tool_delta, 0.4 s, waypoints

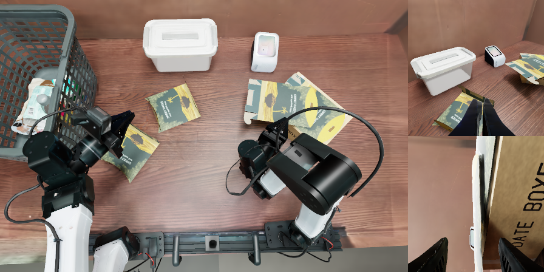R 246 696 279, 61 7 79, -2 100 -8, 47. L -179 526 232, 60 14 79, 80 -1 -61, 0. Camera 792, 0 94 33, 100 0 0

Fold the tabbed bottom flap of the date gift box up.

R498493510501504503499 L500500500500500500500
